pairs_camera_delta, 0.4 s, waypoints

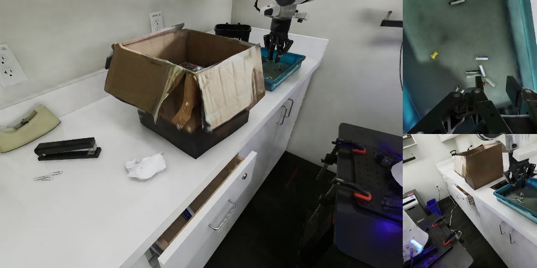R 322 -333 914, 4 76 64, 56 52 -65, 35. Camera 439, -1 -76 -64

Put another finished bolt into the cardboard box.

position x=+11 y=+43 z=+54 rotation rx=-0.4 ry=-2.2 rz=+0.3 grip=-1
